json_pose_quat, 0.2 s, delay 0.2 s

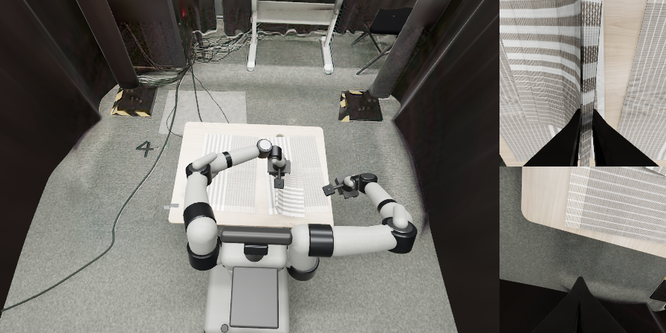R 324 -400 141, 1 -1 -100, 96 28 1, 0. L 408 -108 138, 0 0 -100, 2 100 0, 12. Camera -177 27 1299, 47 0 -88, 3 -100 2
{"right": {"position": [0.324, -0.400, 0.141], "rotation": [0.005, 0.600, 0.800, -0.001], "gripper": 0.000}, "left": {"position": [0.408, -0.108, 0.138], "rotation": [0.002, -0.012, -1.000, 0.002], "gripper": 0.012}}

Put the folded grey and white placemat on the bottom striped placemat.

{"left": {"position": [0.413, -0.110, 0.170], "rotation": [-0.003, -0.007, -1.000, 0.002], "gripper": 0.000}}
